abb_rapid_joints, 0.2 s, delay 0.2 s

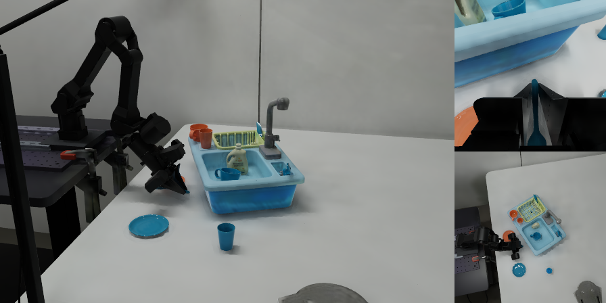R joints -15 132 29 53 -11 -12, 352 -62 32, 67 1 -74, 1 -100 -1, 10. Camera 695 -1136 590, -18 91 -37, 98 20 0
MoveAbsJ [-15.1,131.5,29.2,53.1,-10.8,-11.6], vmax, fine, tool0;
g_MoveTo 9.5;

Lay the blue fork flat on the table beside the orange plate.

MoveAbsJ [-15.0,137.9,30.9,57.8,-10.5,-11.7], vmax, fine, tool0;
g_MoveTo 7.1;
